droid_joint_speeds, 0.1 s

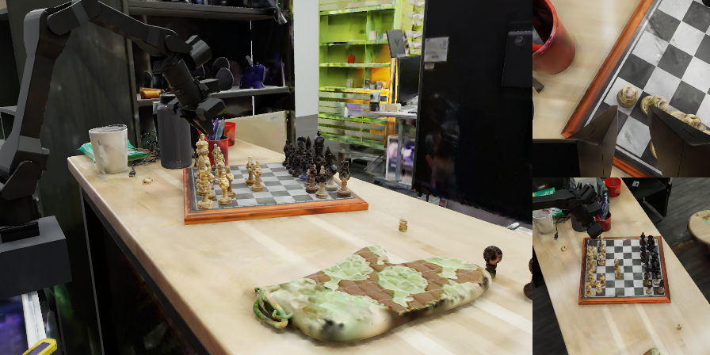R joints 17 110 89 -42 5 8, 452 124 127, 46 5 -89, 13 -99 1, 21. Camera -15 -892 324, 51 81 -28, 84 -54 -1

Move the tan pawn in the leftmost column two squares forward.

[-0.03, 0.11, -0.05, 0.19, -0.01, -0.03, 0.74]
